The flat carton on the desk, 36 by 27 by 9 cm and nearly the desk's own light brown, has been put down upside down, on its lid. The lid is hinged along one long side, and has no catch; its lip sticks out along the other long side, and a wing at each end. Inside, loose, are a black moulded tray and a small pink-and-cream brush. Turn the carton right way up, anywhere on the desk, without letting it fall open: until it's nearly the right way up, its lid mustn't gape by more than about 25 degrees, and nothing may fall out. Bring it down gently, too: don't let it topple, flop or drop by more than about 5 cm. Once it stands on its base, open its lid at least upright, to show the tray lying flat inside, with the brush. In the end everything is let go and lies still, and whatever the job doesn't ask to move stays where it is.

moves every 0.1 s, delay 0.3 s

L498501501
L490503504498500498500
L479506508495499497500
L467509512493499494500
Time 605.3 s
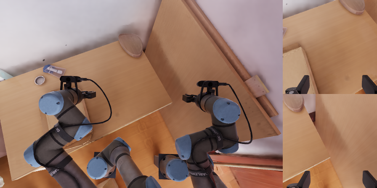C571 R572695314500587549600500499087 L429698318502588547600498499087

L456513514491498493500
L445518515490498490500
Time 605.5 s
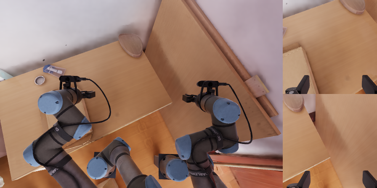C571 R572695314500587549600500499087 L427699319503589546600497499087

L436523515489498488500
L427529512489498486500
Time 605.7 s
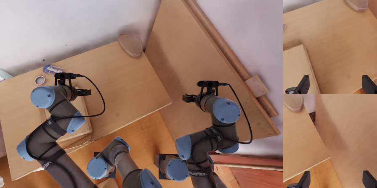C571 R572695314500587549600500499087 L421701321506591541600493500087

L420535509489498484500
L414542504489498482500
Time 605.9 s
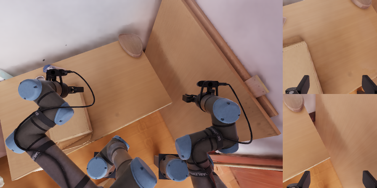C571 R572695314500587549600500499087 L410704324511593535599487502087

L411549498491498480500
L410556490492497479500
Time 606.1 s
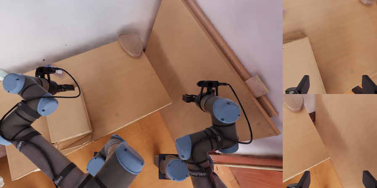C571 R572695314500587549600500499087 L397710326520594529597478505087

L411561483494496478500
L414566476496496477500
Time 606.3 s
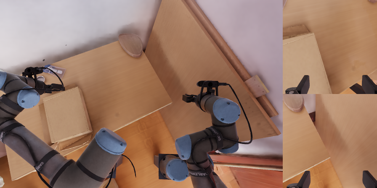C571 R572695314500587549600500499087 L381718326530593523594467508087

L419570469498496477500
L427572464500495477500
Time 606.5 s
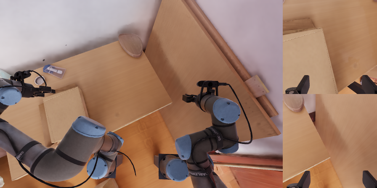C571 R572695314500587549600500499087 L365728324542589519589455511087

L436572461501495478500
L445570459502494480500
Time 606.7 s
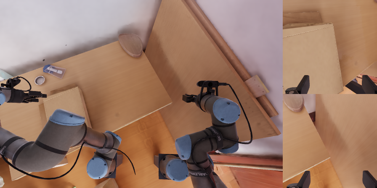C571 R572695314500587549600500499087 L349740319554582519581443515087

L454566459503495482500
L463560461504495484500
